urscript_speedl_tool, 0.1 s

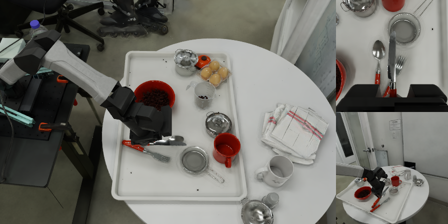R -82 933 447, 38 92 1, -1 2 -100, 13. Camera 1030, 0 85 52, 100 0 0

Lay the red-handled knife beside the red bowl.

speedl(in_tool([-0.063, -0.107, 0.085, 0.18, -0.10, 0.13]), a=5)
rq_move(255)
